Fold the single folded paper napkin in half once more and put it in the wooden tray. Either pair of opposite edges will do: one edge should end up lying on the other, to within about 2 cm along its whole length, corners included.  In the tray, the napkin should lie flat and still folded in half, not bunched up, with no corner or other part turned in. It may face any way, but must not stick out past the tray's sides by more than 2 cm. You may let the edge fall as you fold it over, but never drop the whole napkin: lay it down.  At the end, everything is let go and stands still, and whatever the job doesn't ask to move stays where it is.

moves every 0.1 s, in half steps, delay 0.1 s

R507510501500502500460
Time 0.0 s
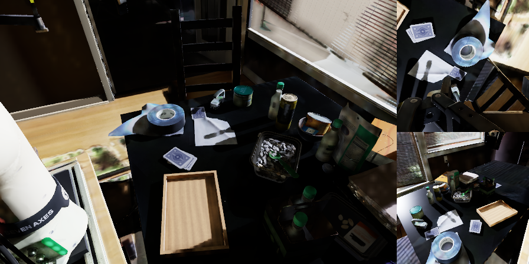C540 R449536404498597525432480571088e381478290

R514518503498504501460
R536546509496510502460
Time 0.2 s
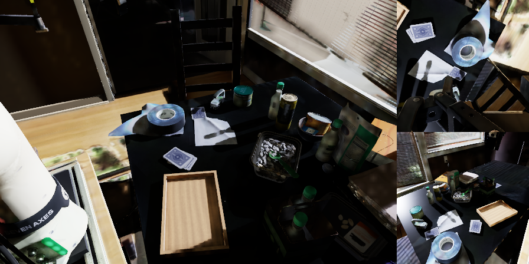C540 R449536404498597525432480571079e381478290

R557572513496516500465
R583604518492524501475
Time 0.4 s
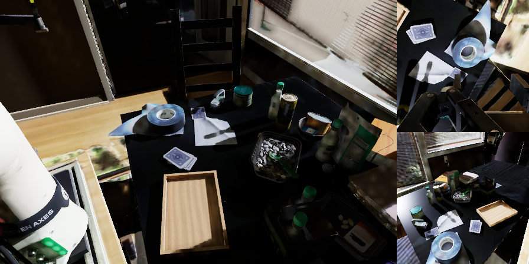C540 R451539405498597525434480572059e382477291

R597626521489530500485
R604638522487532501495
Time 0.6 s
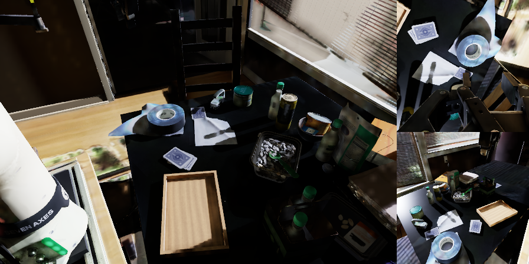C540 R456546406498597524438480576042e384475295

R607642523486532502500
R608642525486532502500
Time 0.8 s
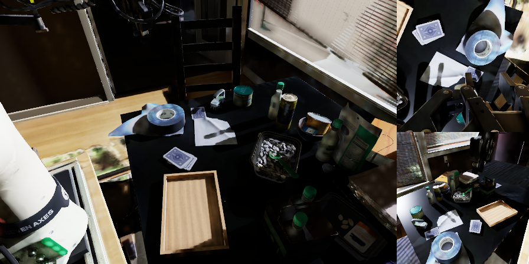C540 R464556408499598521444482581039e389471302

R608642527486534502500
R607642527486534502500
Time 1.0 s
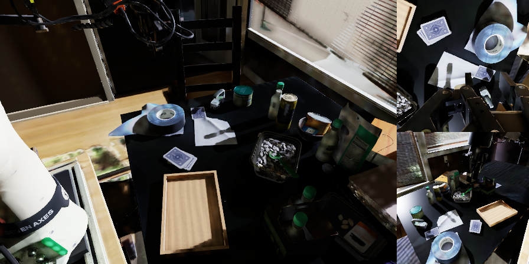C540 R471567409500598518451484586039e396469310

R605640530487532501500
R605638535488532503500
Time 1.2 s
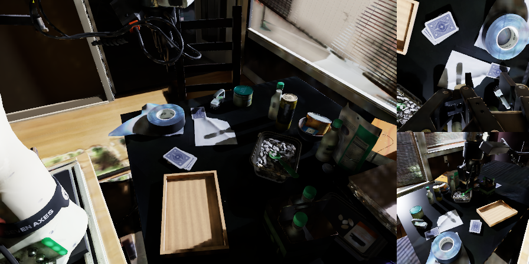C540 R478578409501599514459487590039e404467318

R604640537488532503500
R603642540489532505500
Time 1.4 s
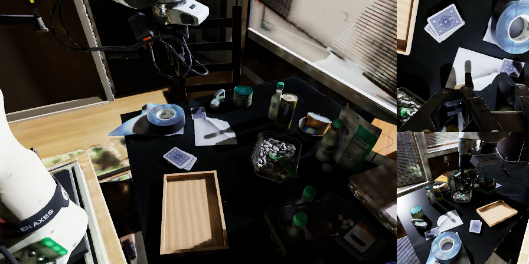C540 R485588411502599511466490593039e415467325

R601646541491532504500
R599648541491532504500
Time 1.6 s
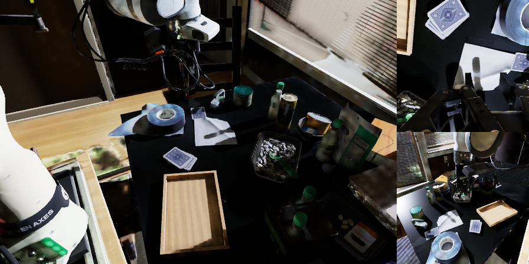C540 R492598412502600508473493596039e426469332

R600650539491532504500
R592638534491530504500
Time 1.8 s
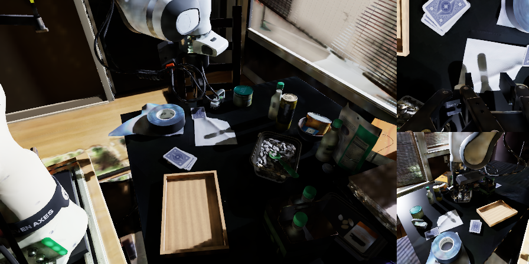C540 R498609414501600505481495598039e438473338

R584628530492528501500
R563596528494520500500
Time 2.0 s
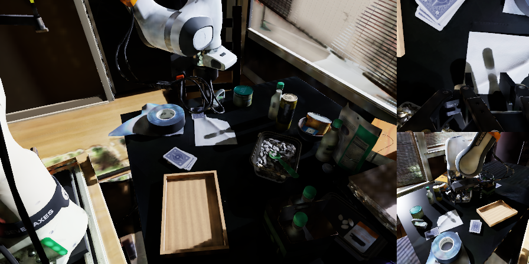C540 R505620415499600502488498599039e447479344

R547566524495516498500
R532534519497510497500
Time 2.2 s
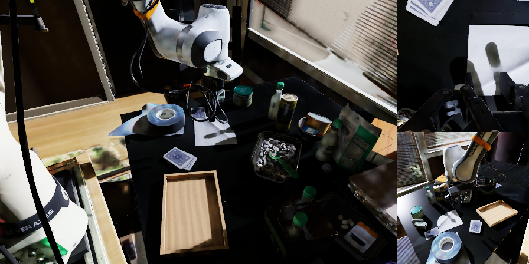C540 R508628417498600501493499600039e454484348

R521510513498506496500
R516498507
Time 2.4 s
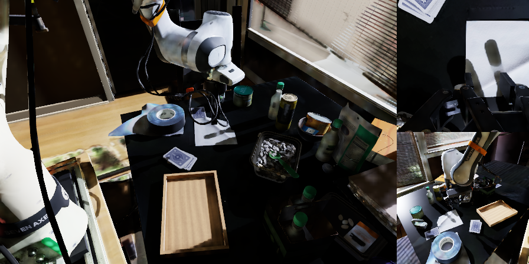C540 R510631418498600500496499600039e456487350

R512494502
R508496499
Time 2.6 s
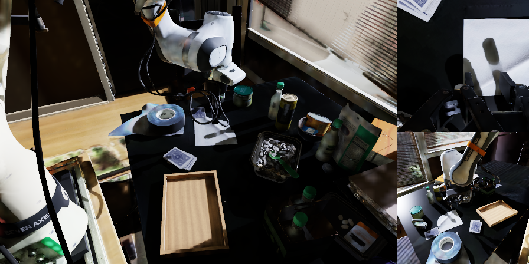C540 R511631419498600501496499600039e457487351

R507496497
R506498498
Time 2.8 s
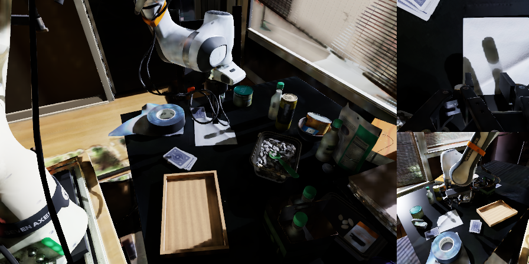C540 R511631419498600501496499600039e457487351

R504498498
hold
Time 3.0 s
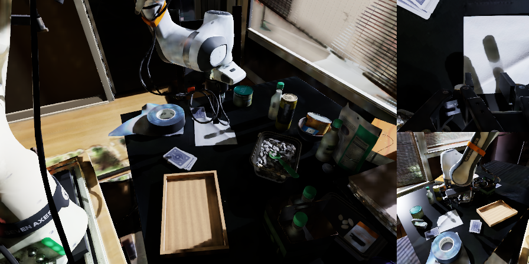C540 R512631419499600500497500600039e457487351

hold
hold
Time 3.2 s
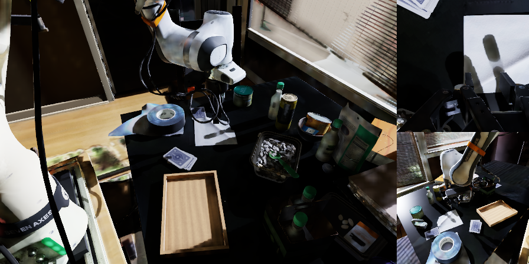C540 R512631419499600500497500600039e457487351

hold
R501502497
R500506496
R500518494
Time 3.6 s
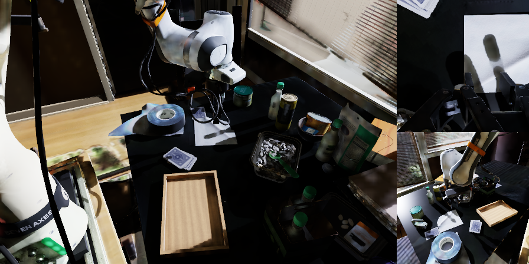C540 R512631419499600500497500600039e457487351

R500530489
R499550487
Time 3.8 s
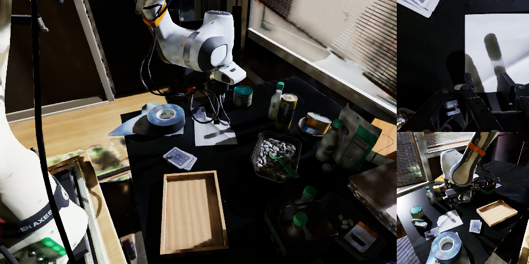C540 R512631418499600500497500600039e457488351

R499566483
R499582481
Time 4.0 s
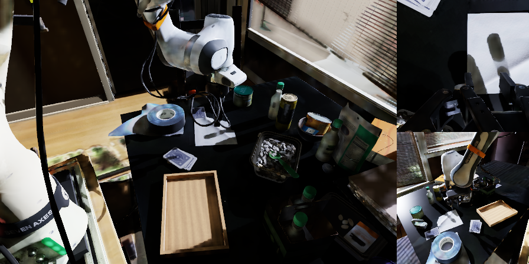C540 R513634417500600499497501600039e458489352

R498592479
R498592484
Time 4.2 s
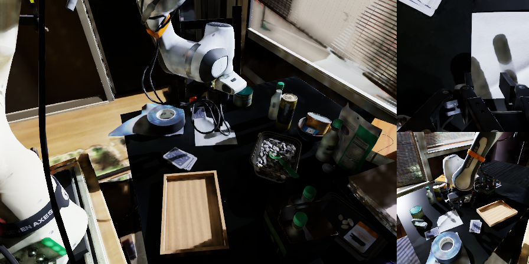C540 R513639415500600499497501600039e460491353

R497588488
R500572494
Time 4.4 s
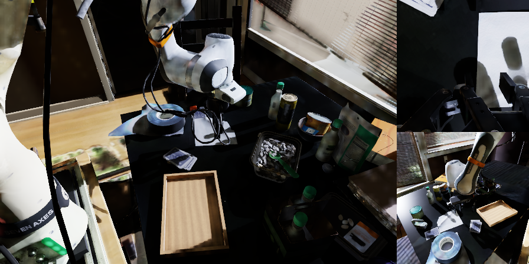C540 R513646413499600499497501600039e462495355

R502560499
R504542505
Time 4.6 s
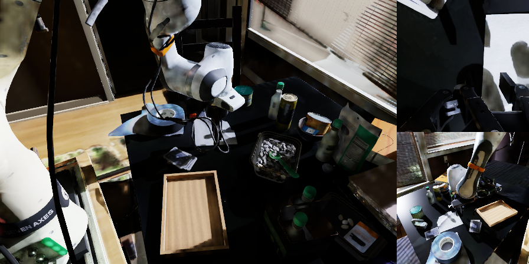C540 R512651412499600499497501600039e464497356

R505532507
R503520507
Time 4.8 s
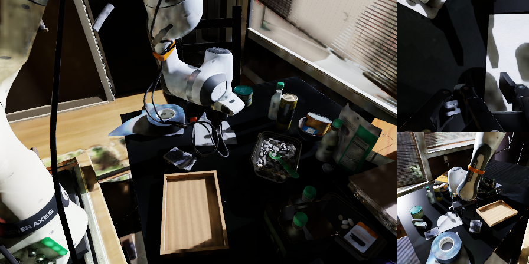C540 R512654412499600499497501600039e465499357

R503512507
R502508506
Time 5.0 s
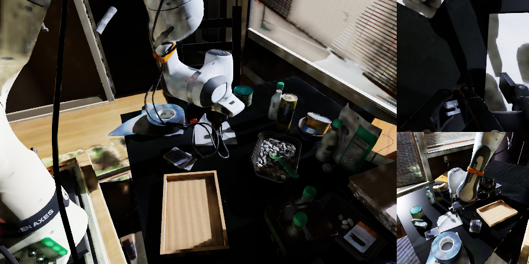C540 R512655412499600499497501600039e466500358

R502508506
R502508504
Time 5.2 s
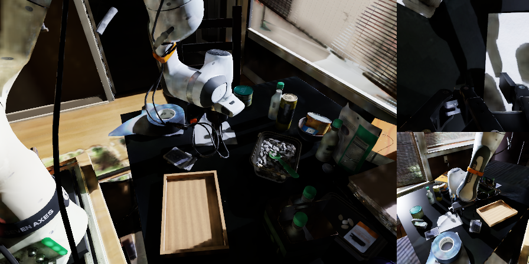C540 R512655413499600499497501600039e466500358

R502508504
R501508502
R501506502
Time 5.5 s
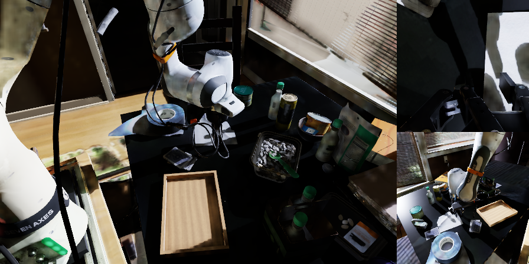C540 R512655413499600500497500600039e466501358

hold
hold
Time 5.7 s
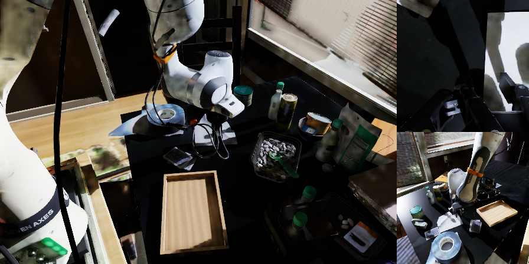C540 R512656413499600500497500600039e466501358

hold
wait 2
R500498500500498500460
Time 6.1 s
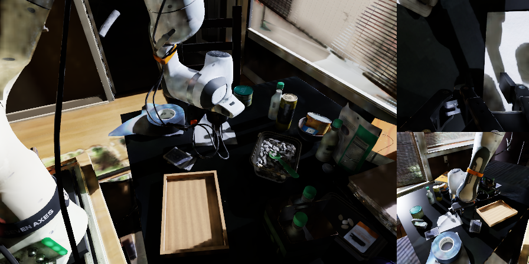C540 R513656413499600500497500600039e466501358

R500498500500498500460
R499498498500500500463
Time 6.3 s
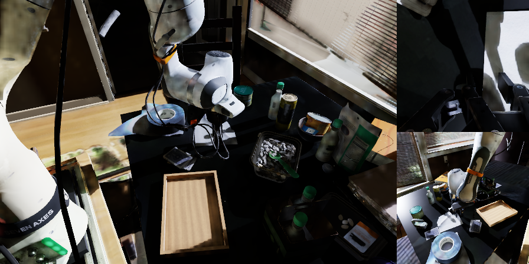C540 R513656413500600500497500600031e466501358

R496500495500500500474
R496500495498500501483
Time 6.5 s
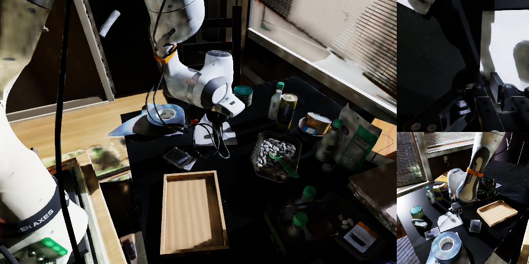C540 R513656414500600500497500600012e466501358

R496500495498500501491
R496500495498500501491
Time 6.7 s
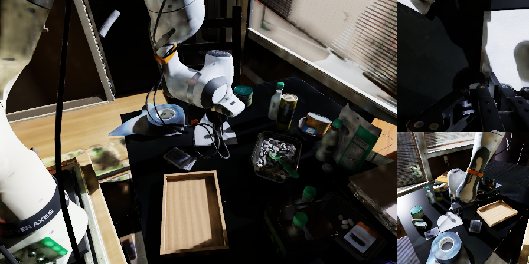C540 R513656414500600500497500600009e466501358

R496500495498500501491
R496500495
R496500495
R496500495
R496500495
R496500495
R496500495
R496500495
R496500495
R497500497
R497500497
R497500497
R497488497
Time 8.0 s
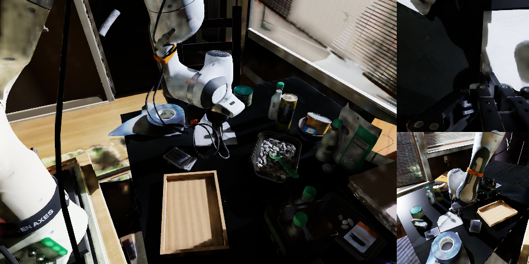C540 R513656413500600500497500600009e466501359

R497476497
R497442499
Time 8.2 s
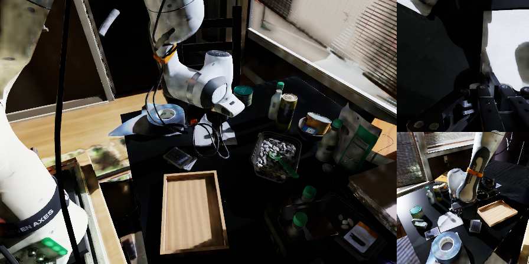C540 R512656413500600499497501600009e466501358

R500406504
R504368509
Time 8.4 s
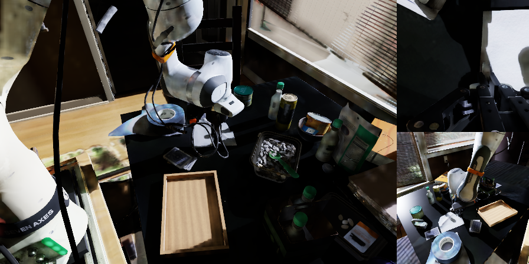C540 R512654412499600498496502600009e465499358

R500340511
R494328502506486500491
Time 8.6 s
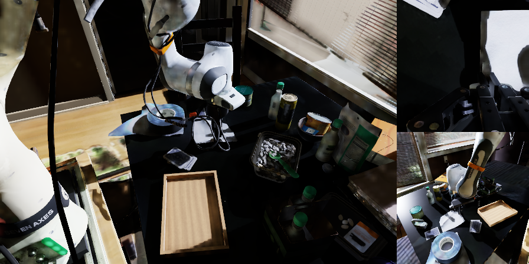C540 R512647412500600497496503600009e462495356

R491326493509474501491
R490332476510450502491
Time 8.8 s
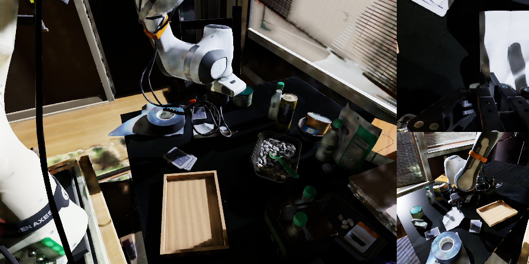C540 R512635412500600496493504600009e457488352

R491338463509434505491
R491354441509422505491
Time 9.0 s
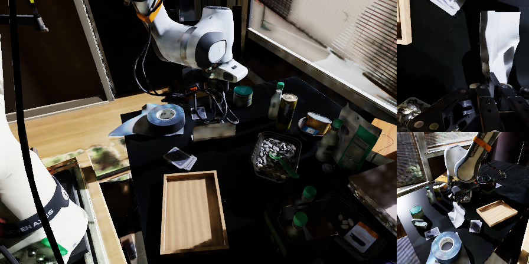C540 R511624410500600497481503598009e452482346

R490366424510418502491
R488396403510416502491
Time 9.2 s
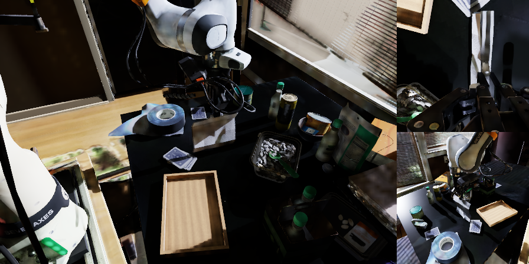C540 R511614405499600497462503593009e446477340

R486422387510414502491
R484446377510414502491
